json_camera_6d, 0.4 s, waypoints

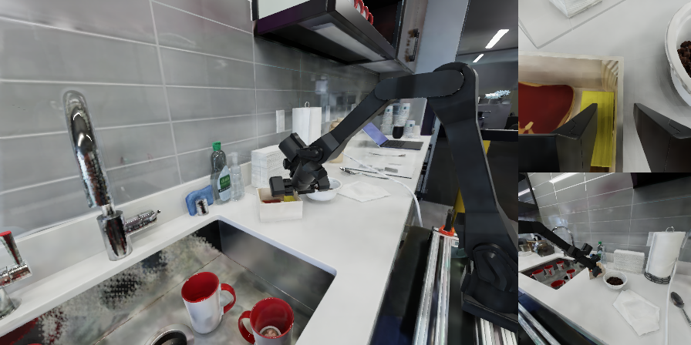R 121 71 714, -8 47 88, 98 -10 14, 28. Camera 349, -4 -95 -31
{"arm": {"position": [0.121, 0.071, 0.714], "rotation": [-0.154, -0.876, 0.457, 0.985, -0.098, 0.144], "gripper": 0.028}}

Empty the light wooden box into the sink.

{"arm": {"position": [0.120, 0.072, 0.718], "rotation": [-0.155, -0.876, 0.457, 0.984, -0.097, 0.146], "gripper": 0.026}}
